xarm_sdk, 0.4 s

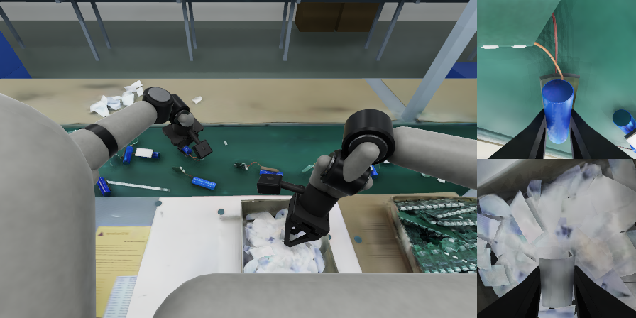R 286 -46 78, -22 34 -91, 90 -30 -33, 28. L 618 237 24, 23 22 -95, -70 72 0, 19. Base. Camera 63 60 529, 70 0 -71, 0 -100 0
right.set_servo_cartesian([285.7, -46.3, 77.9, -160.3, -14.0, 66.6])
right.set_gripper_position(264)
left.set_servo_cartesian([618.0, 237.4, 23.9, -179.7, 18.8, -135.7])
left.set_gripper_position(179)
base.move(0.0, 0.0, 0.0)

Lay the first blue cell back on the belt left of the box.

right.set_servo_cartesian([282.7, -43.7, 67.6, -159.7, -14.2, 66.7])
right.set_gripper_position(215)
left.set_servo_cartesian([617.9, 238.9, 13.2, -179.8, 18.8, -135.7])
left.set_gripper_position(0)
